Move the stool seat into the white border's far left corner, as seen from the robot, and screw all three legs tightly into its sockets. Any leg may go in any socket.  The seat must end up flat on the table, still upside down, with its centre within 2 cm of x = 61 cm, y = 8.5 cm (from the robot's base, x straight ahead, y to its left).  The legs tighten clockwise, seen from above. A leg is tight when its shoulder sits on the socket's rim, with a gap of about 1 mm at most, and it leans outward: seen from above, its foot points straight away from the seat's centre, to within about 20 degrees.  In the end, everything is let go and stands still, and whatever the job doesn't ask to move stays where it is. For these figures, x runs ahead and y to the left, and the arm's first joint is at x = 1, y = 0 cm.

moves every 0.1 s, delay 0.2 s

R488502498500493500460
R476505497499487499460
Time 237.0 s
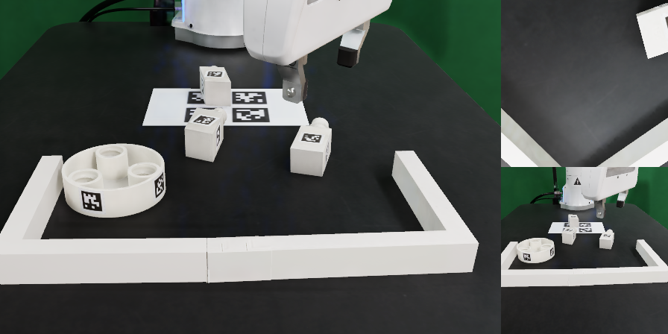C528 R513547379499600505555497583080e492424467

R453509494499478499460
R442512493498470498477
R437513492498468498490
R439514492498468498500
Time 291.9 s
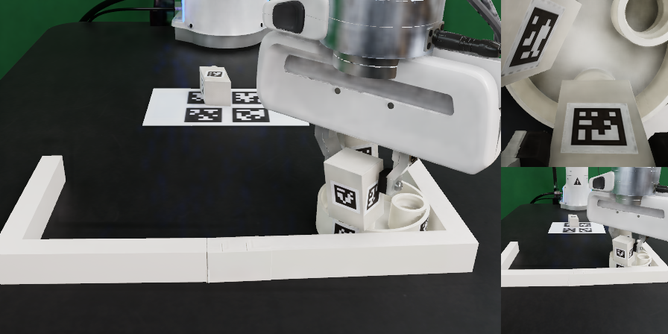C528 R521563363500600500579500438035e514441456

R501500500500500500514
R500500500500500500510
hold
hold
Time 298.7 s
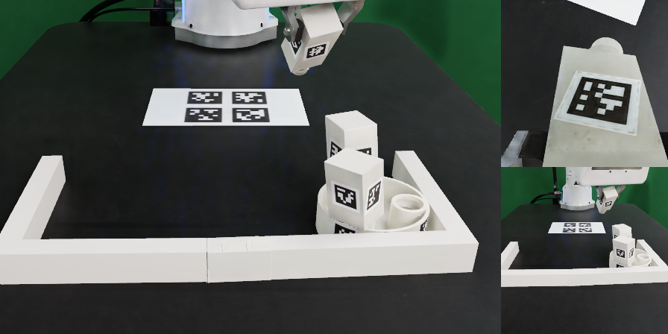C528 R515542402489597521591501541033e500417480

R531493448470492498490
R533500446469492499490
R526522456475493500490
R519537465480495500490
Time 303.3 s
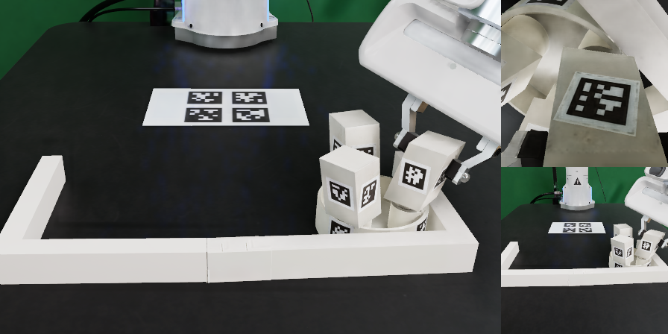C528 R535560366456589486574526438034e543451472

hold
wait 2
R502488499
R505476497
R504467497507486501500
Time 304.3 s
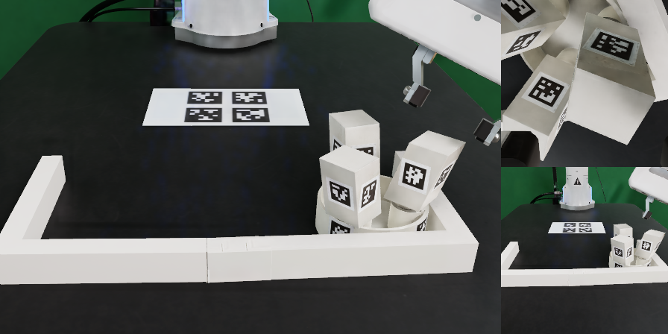C528 R537549365459590486587534464046e538444473

R497501502520453500500
R499499502519453500500
R498499501519453499500
R498501501517452499500
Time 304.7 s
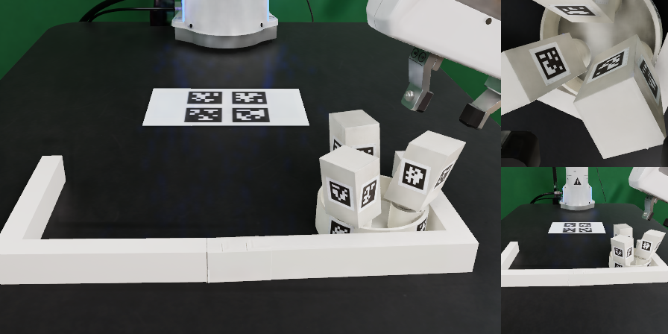C528 R536549366466593489584536540046e529438468

R498502502517451499500
R498501502515451499500
R498501502515451498500
R498501501514451498500
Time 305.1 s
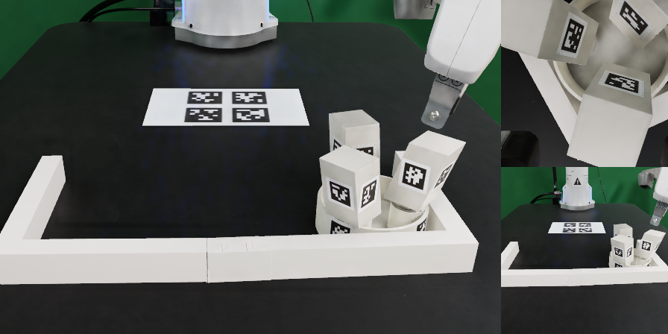C528 R536549366472596491541520589046e521436465

R498501502513450498500
R499501502511450498500
R498501502511450497500
R497502502510450497500
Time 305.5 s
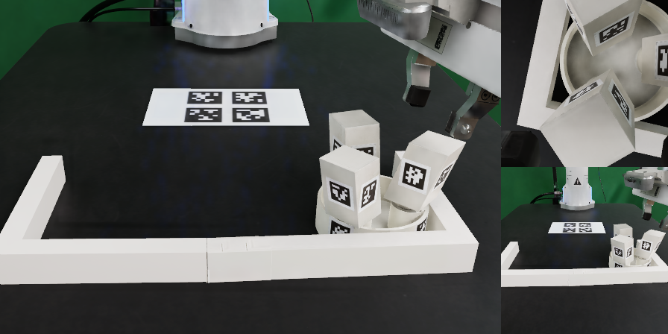C528 R535550367480598494459497591046e512434462

R497501502509449497500
R498501502508449497500
R499501502507449496500
R498502502506449496500
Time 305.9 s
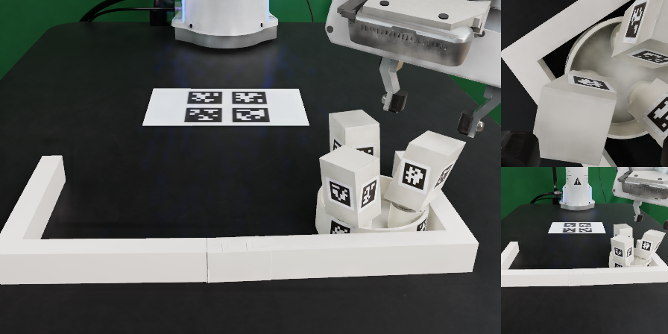C528 R535551367487599497407489536046e504433459

R498503502505449496500
R499503502504451496500
R499502501504453495500
R498502501502465496500
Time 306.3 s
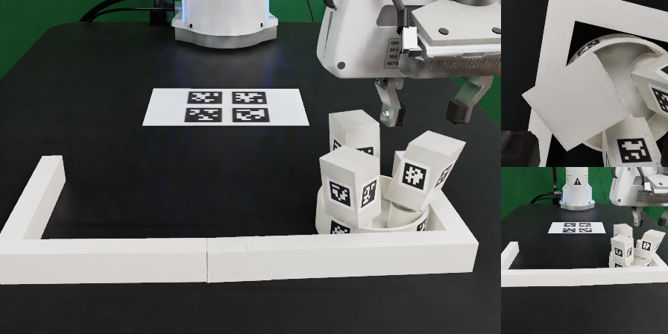C528 R534551368494600499408494461046e497433457

R498502501501478498500
R501501501500489500500e488503497
R502501501500497500500e491503497
hold
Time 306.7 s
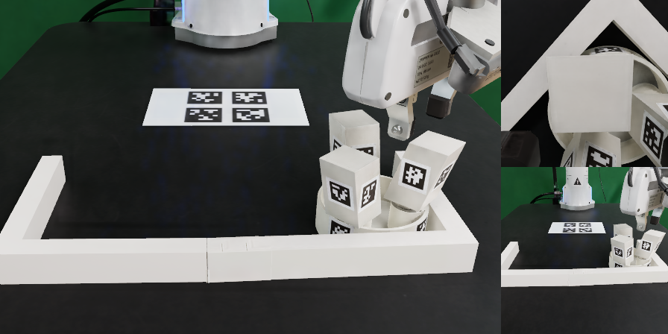C528 R534552368499600500435500424046e491434456

hold
R502500500
hold
hold
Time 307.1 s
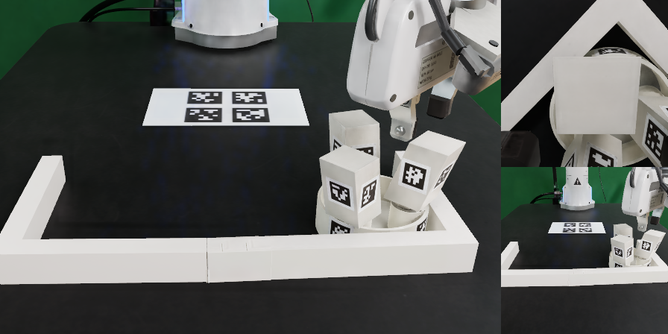C528 R534552368499600500435500424046e489435455

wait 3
R500506500
R500513500
R500519499
R500521499
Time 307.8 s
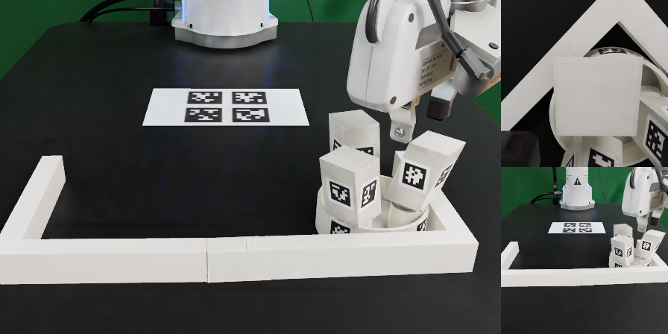C528 R533554369499600500436500424047e489436454

R500514499e492511491
R501509499e490509494
R500502499500501499479
R500500500501500500479
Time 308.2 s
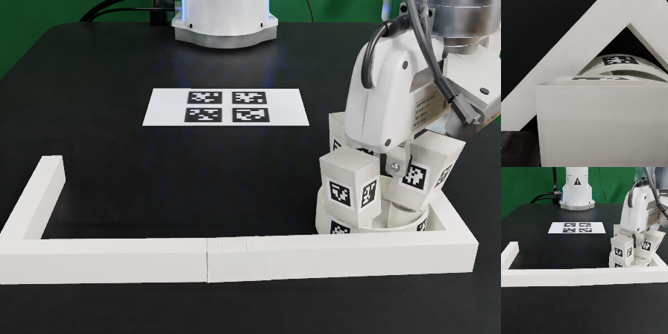C528 R534561369499600500436499423047e488440451

R502498501500500500489
R501499500500500500492
R500499500500500499492
R500499500500500500492
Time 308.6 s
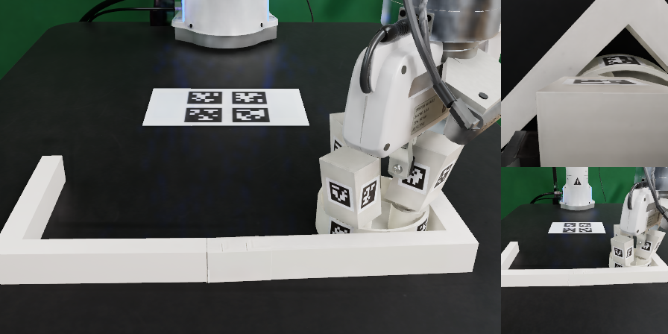C528 R533561368499600500435500424035e487441451

R500499501500512500490
R501499501500524500490
R501500500500538500490
R501500500500549500490
R501501500499552500490
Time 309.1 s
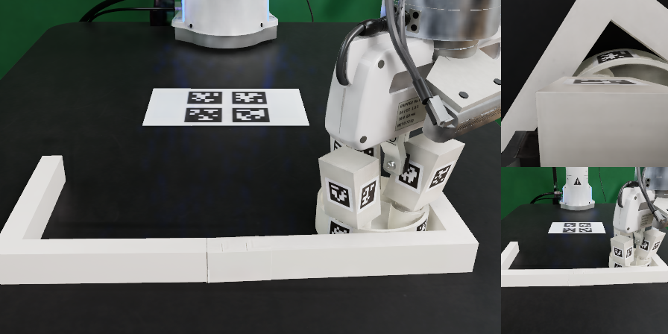C528 R533561368500600501418500443035e488440451

R501500501499552501490
R500501501500552501490
R500500500500553500490
R500500499500553500490
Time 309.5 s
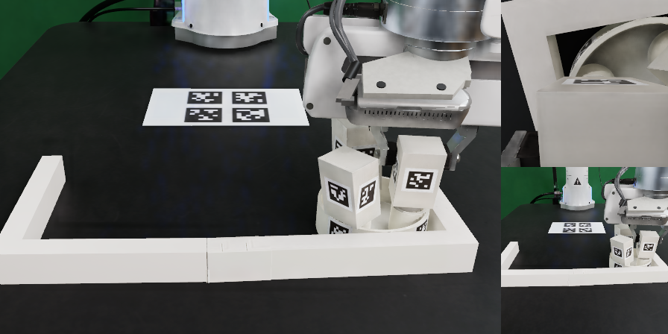C528 R534561368500600501400500508035e493439452

R500500499500552501490
R501501500500552501490
R501501500500552501490
R500501500500552500490
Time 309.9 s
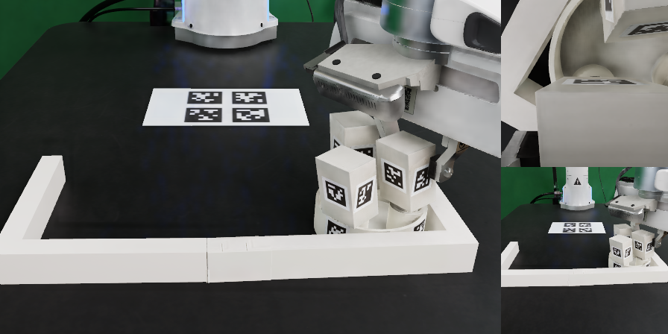C528 R534562368501600501446500584034e500438454

R500500500500552500490
R501500500499552501490
R501500500500552501490
R501501500500553501490e513501504
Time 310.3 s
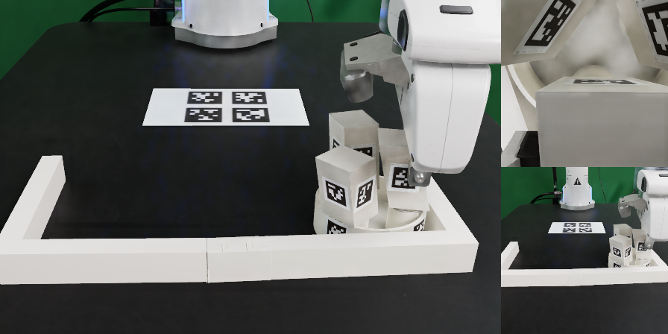C528 R533562368501600500522499597034e506438456

R500501499500552500490
R500501499500553501490
R501501500500553501490
R502501500500552501490
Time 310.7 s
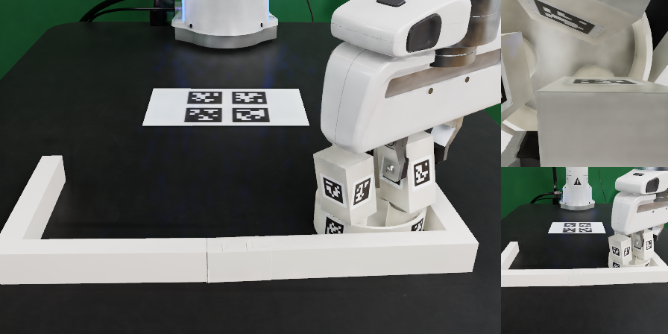C528 R533562368501600500580500560034e511439457

R501501499500552500490
R501501499500552500490
R501501499500552500490
R501500500500552501490
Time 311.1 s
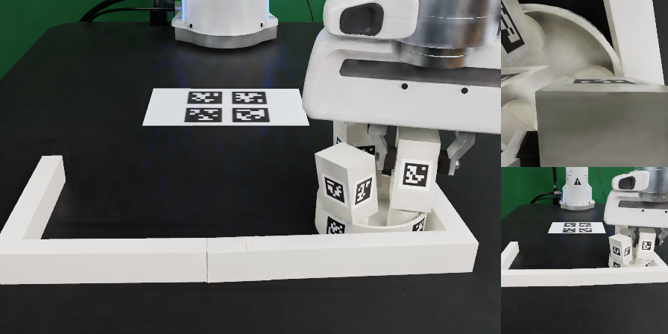C528 R533563368500600499597500474034e518440460

R502500500500552501490
R502500500500551500490
R502500499500549500490
R502499499500543500490
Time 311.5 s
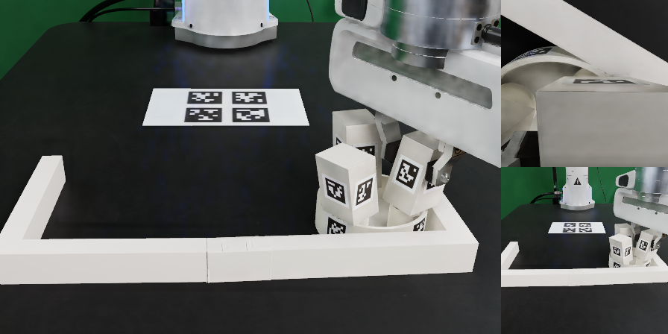C528 R533563368499600499557500418034e524441462

R502499499500537500490
R502499500500530500490
R502499500501524500490
R503499499500517500490
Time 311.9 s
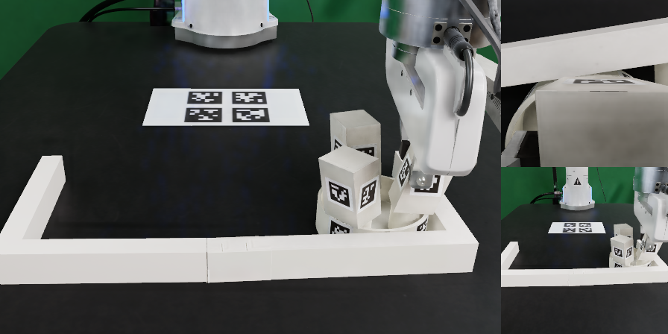C528 R533563368499600499489499401034e529444464

R503499498500512500490
R504499498500506500490
R504499498
R504499498
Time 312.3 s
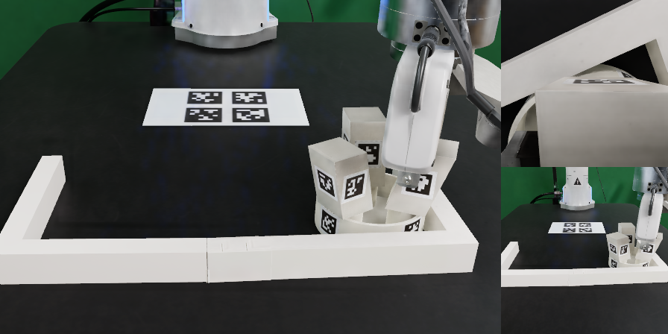C528 R533563368498600500466500406034e531445465

R504499499
R503499499
R503499499
R503500500
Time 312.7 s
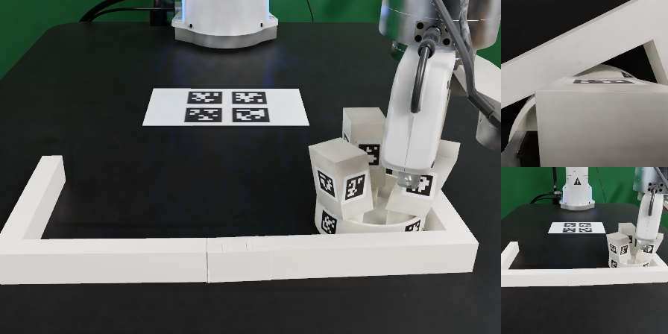C528 R533563368498600500465500406034e532445465

R503500500
R503500500
R503500500
R503500500
R503500500
R503500500
R503500500
R503500500
R503500500500500499514
R503500500500500499514
R500500500500500500510
R495501500
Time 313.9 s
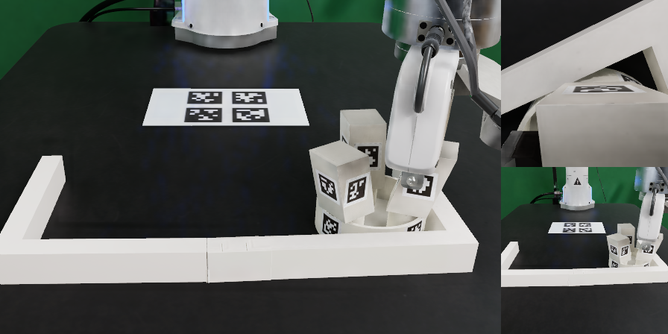C528 R534563368499600500465500406037e532445465

R496500500
hold
hold
R500491500
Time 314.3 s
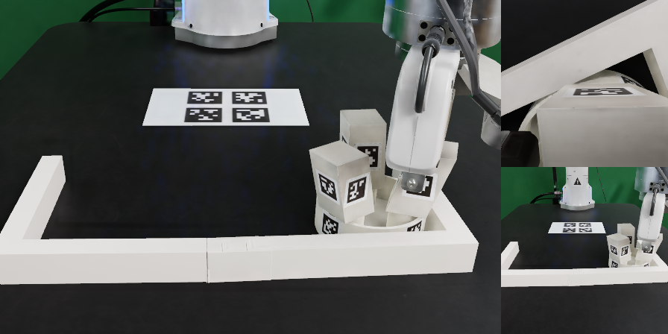C528 R534563367499600500465500406047e532445465

R500481500
R500465501
R499457502
R499465502
R500479502e504493511
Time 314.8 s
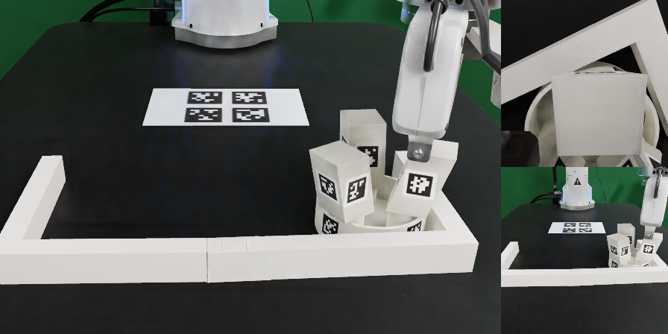C528 R534553367499600500465499406047e531441468

R499495501e507501505
hold
hold
hold
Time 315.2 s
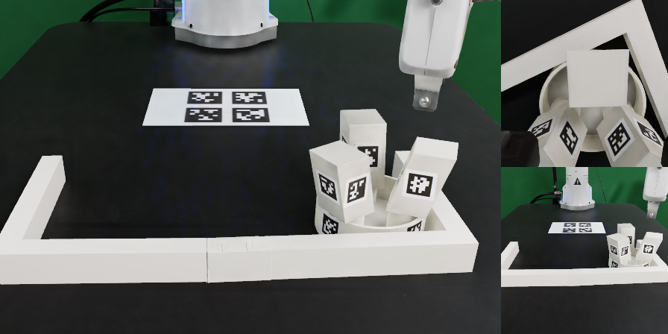C528 R534545368499600500465499406047e530437472

hold
hold
hold
hold
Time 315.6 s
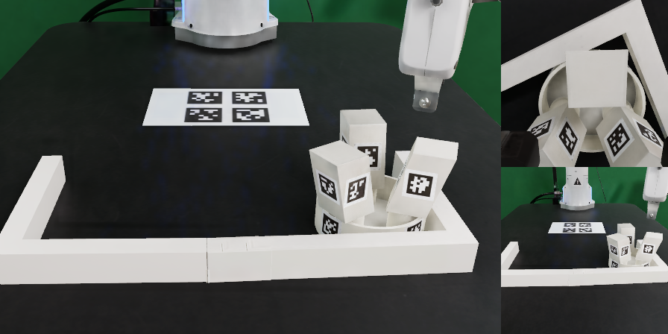C528 R534545368499600500465499406047e530437472

hold
hold
hold
hold
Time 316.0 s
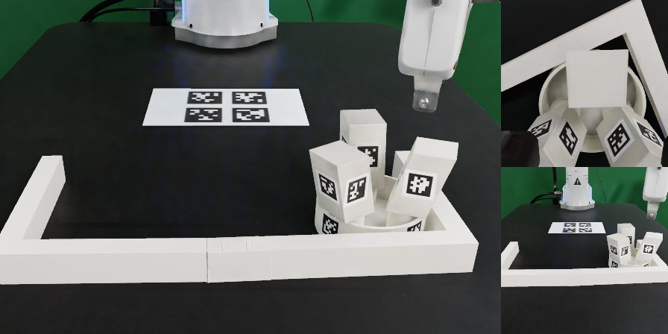C528 R534545368499600500465500406047e530437471

hold
hold
hold
hold
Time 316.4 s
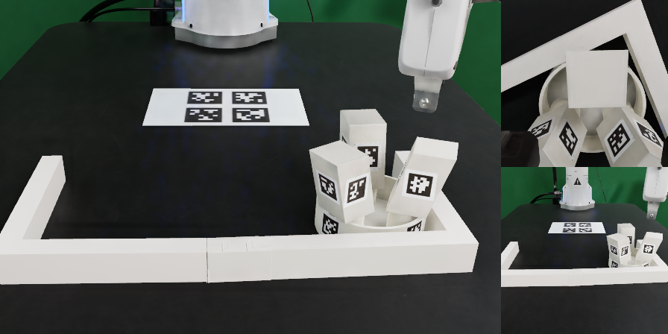C528 R534545368499600500465500406047e530437471

hold
hold
hold
hold
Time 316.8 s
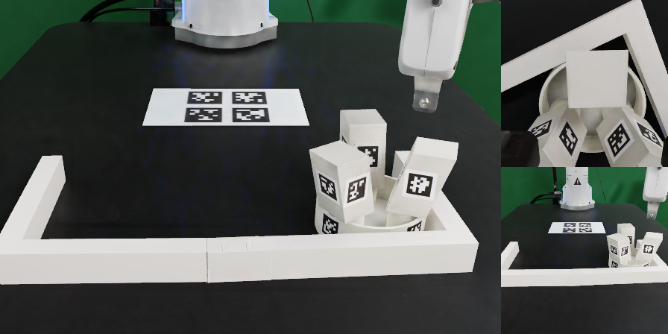C528 R534545368499600500465500406047e530437471

done
